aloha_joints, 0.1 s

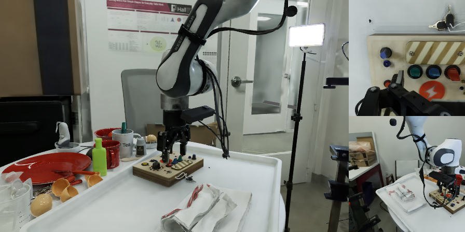R joints -8 55 -8 -95 10 150 -7, 632 -179 50, -1 -1 -100, 25 97 -1, 88. Camera 351 487 328, 38 -90 -18, -92 -39 1
[-0.144, 0.965, -0.141, -1.657, 0.173, 2.618, -0.119, 1.00]

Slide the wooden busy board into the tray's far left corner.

[-0.147, 0.968, -0.135, -1.657, 0.175, 2.627, -0.123, 0.99]
